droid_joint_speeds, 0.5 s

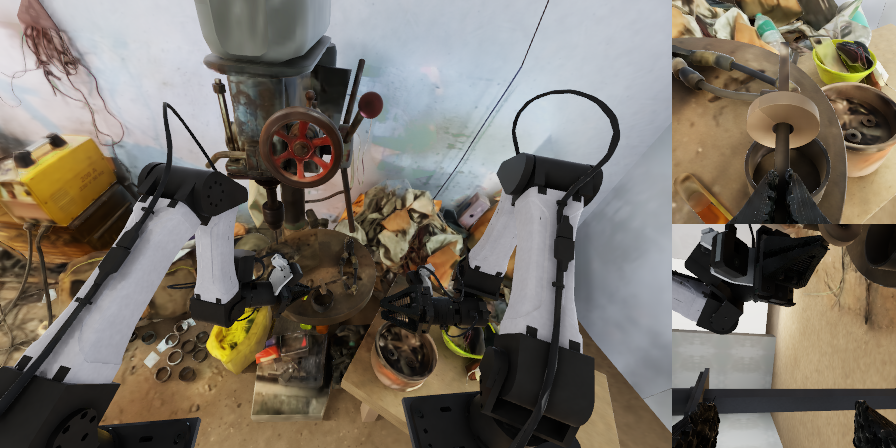R joints -26 154 56 -48 -72 -66, 229 -175 411, 21 96 -19, 11 -21 -97, 61. L joints -17 162 50 76 48 28, 332 1 348, 30 -88 -38, -95 -32 1, 6. Camera -63 -8 915, 75 -11 -65, -9 -99 6

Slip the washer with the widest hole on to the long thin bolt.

[0.00, 0.00, 0.00, 0.00, 0.00, 0.00, 0.34, 0.00, 0.14, 0.08, 0.03, 0.00, 0.02, 1.00]
